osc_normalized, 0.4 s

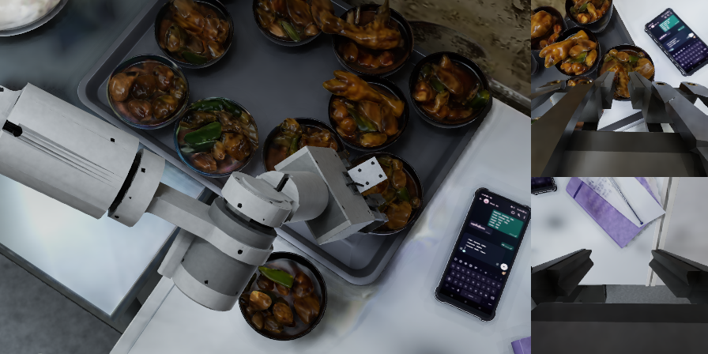R 406 -474 178, 3 1 -100, 0 -100 -1, 74. L 579 -84 94, 47 -14 -87, -46 -88 -12, 19. Camera 236 -162 1043, 29 19 -94, 55 -84 0

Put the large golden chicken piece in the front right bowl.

[0.000, 0.000, 0.000, 0.000, 0.000, 0.000, -1.00, 0.000, -0.004, -0.028, 0.000, 0.000, 0.000, 0.55]
